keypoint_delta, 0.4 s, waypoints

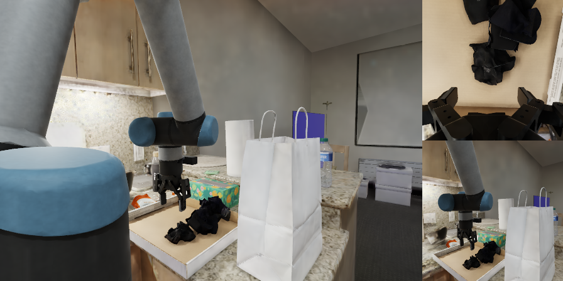R -132 265 651, 0 100 0, 79 0 -62, 85. Camera 386, 0 8 100, 100 2 0

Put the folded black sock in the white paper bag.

R499601495509499516492499485
